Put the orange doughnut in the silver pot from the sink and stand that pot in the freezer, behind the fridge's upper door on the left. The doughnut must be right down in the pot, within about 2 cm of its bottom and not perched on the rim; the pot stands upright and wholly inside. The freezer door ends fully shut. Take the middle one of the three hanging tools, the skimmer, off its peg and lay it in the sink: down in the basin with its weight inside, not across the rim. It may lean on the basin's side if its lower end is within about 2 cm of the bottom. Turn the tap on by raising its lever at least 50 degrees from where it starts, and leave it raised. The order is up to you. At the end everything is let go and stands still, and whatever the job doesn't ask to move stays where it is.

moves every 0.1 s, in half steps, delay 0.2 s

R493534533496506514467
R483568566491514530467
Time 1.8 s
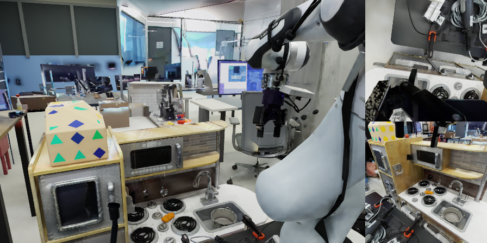C515 R574575450491598481417482447089e579486348

R478598598489520542471
R481614621486522546481
R484618636486524546490
R484618643488524545500
R483618645490524544500
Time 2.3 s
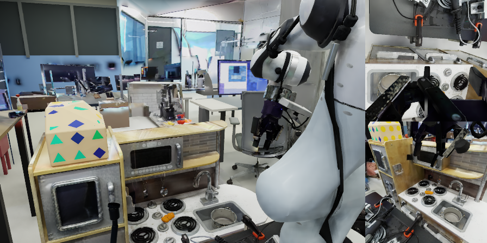C515 R570590462464591478419458459056e576487366

R484618645491522543500
R486618639492522545500
R487616636492524548500
R486614635494524548500
R484612636495526550500
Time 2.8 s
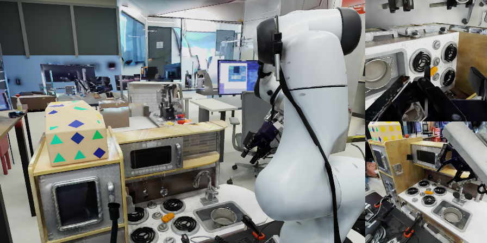C515 R564612484436575483429434477056e569498401

R482610637498526547500
R482610635500528543500
R480608636504530537500
R477604635504532532500
R476602638505534527500
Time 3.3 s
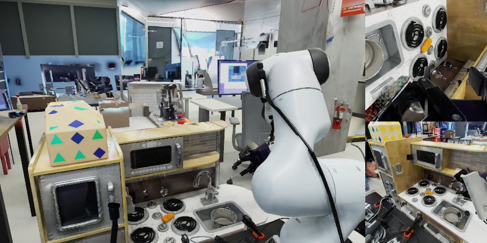C515 R561634506417555497445417491056e573520425

R477602639506536520500
R479604643507540512500
R479604643506542506500
R477604644504546503500
R477604644503546501500
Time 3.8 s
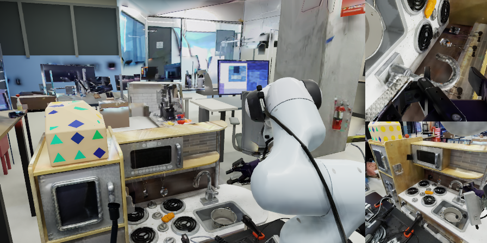C515 R555654527413545519454411498056e576541435

R478604641504548498500
R480606640503548496500
R480608640503548496500
R476610642503548496500
R483580607502534499500
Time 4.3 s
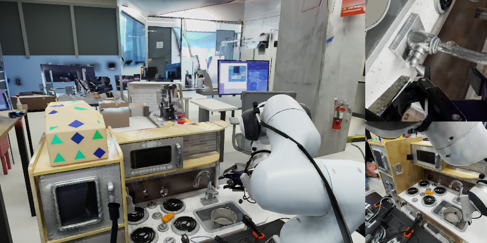C515 R551673550424547544452413509056e573559439

R489550572500520500500
R501520545501512502500
R510502536501510502500
R511494528502508504500
R510496522501506502500
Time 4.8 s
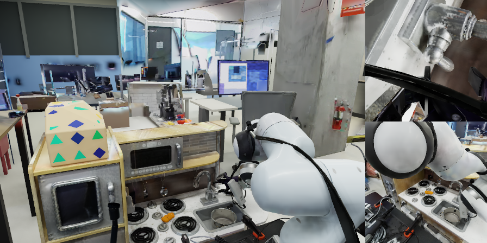C515 R547684560430548553451414515056e570574440

R508500514
R506504506
R503504501
hold
hold
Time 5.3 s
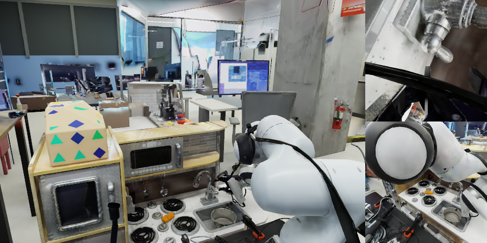C515 R549683563432547555453413516056e570576439

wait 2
R485504506
R473510512
R460518519
R451524522
R449522518
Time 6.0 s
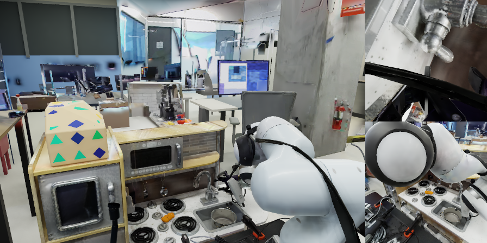C515 R547683564431547556453413516056e570579439

R452518512
R461510507
R467502506
R477486503
R481474499
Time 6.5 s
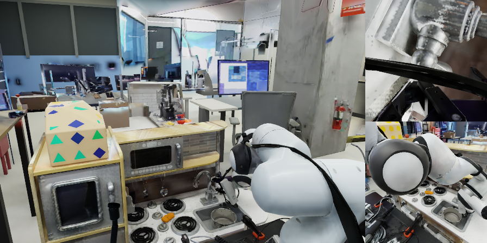C515 R540686567432547556453413516056e567584438

R485462492
R484452488
R490448478
R494446467
R498452458
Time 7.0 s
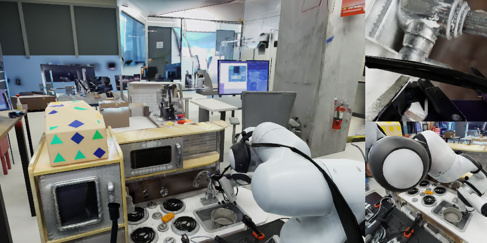C515 R539682568432547556453413516057e566581439

R499458451
R496468454
R492474459
R488480465
R486482469
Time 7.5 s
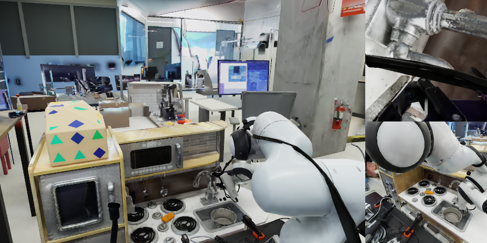C515 R541677566433548556453414517057e566572440

R485484472
R484484475
R485486476
R485492476
R493508474
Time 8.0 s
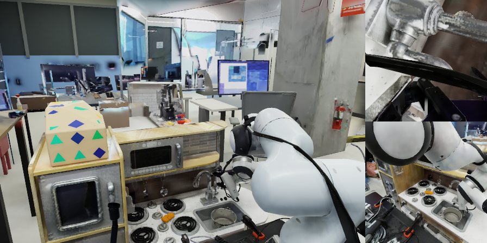C515 R540674565432547557452413515057e567568440

R502522474
R505526479
R502524487
R499516494
R495508503
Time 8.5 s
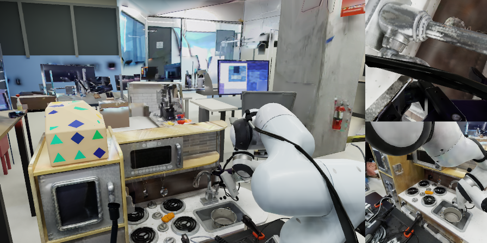C515 R540674561432548556452413515057e567564440

R494504506
R492502506
R494502506
R494502506
R494502506
R494502506
R494504506
R494504506
R495504503
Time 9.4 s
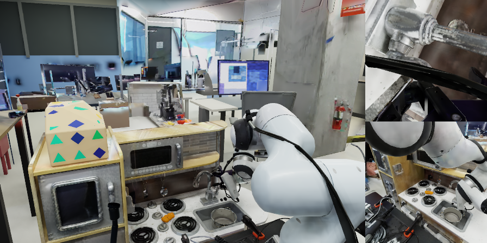C515 R540674561432547555452413515057e567564440

R497506499
R499506498
R498504496
R498504496
hold
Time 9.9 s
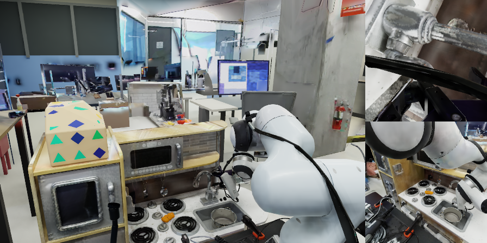C515 R540675562431547556452413515057e567566440

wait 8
R519500510
R540496524
R565490506494512497500
R592484485490520490500
R604474440483536484500
R610460400476548481500
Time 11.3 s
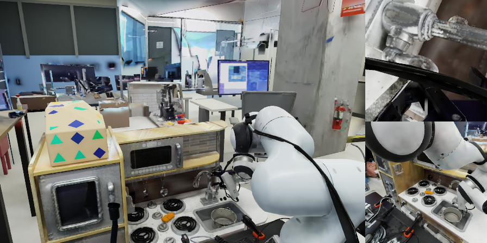C515 R542675563432547556453413517057e567564440

R593444360468552479500
R568432330462550475500
R525428314453540475500
R490426308448532476500
R459426318445526482500
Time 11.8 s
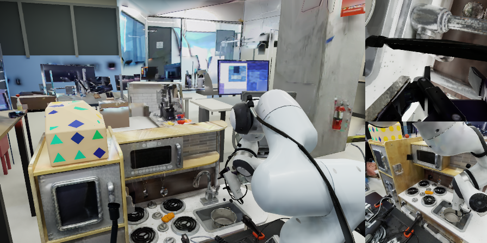C515 R553673548454563563455423545057e564546437

R439430331443520487500
R436434346445516491500
R466446386460512492500
R475448398462512493500
R501458422474510494500
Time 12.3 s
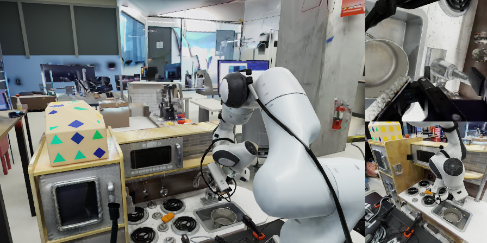C515 R535665523464583542457445572057e554526428

R489456415468514495500
R503458433477512494500
R476452417467514497500
R452450406462514502500
R430448395456514503500
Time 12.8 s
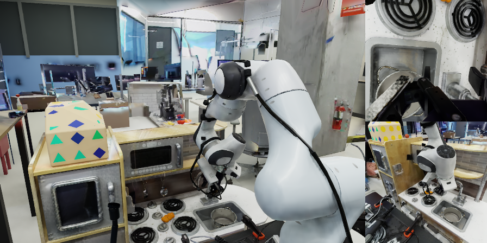C515 R526663512465590527461460583057e547519422

R414468408466504500500
R407490425475494495500
R410524460494478489500
R417552490508468485500
R420574520520460482500
